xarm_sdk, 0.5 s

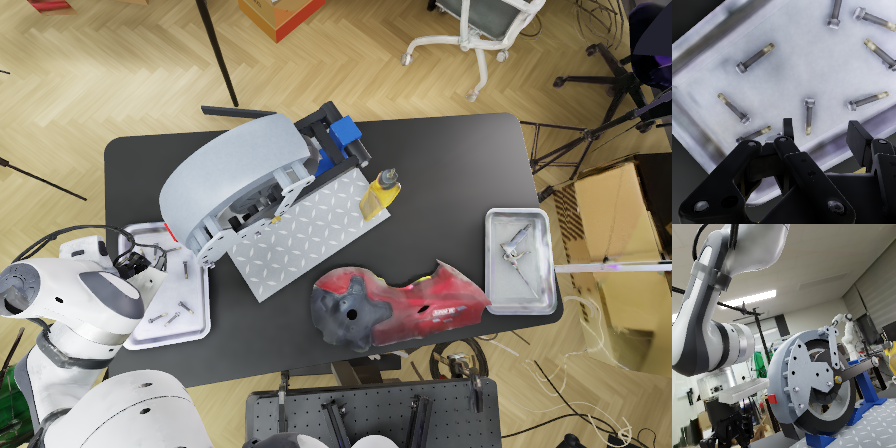R 503 495 85, 3 -3 -100, -81 59 -4, 49. Camera 461 135 904, 15 -15 -98, -13 -98 13
arm.set_servo_cartesian([502.6, 495.4, 85.1, -177.9, -0.3, -126.0])
arm.set_gripper_position(481)

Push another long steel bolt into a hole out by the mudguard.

arm.set_servo_cartesian([502.8, 501.0, 84.1, -177.3, -0.2, -125.7])
arm.set_gripper_position(480)
